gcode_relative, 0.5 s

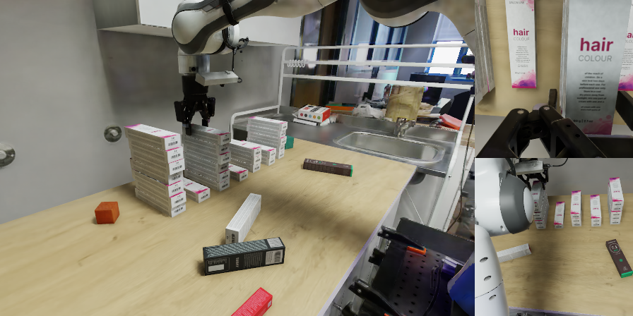R 735 76 163, 0 -1 -100, -4 100 -1, 65. Camera 135 569 365, 62 -70 -35, -75 -66 2

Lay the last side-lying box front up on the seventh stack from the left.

G91 G1 X-39.9 Y16.0 Z56.7 A-0.6 B-1.1 C-7.0 S65.4
